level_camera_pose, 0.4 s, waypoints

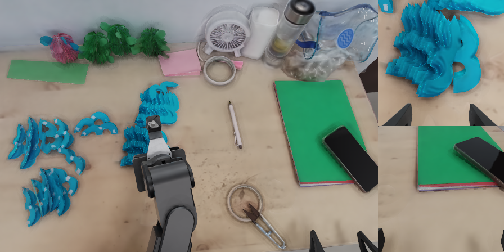R 336 604 -12, 3 35 94, 100 -1 -3, 99. L -58 586 146, -23 88 41, 96 13 26, 48. Camera 666, 3 93 37, 100 -3 0
R584651247503535594600499497099 L486647286477588541596513526048

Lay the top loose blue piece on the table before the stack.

R584652247 L490652290477591534596515525045
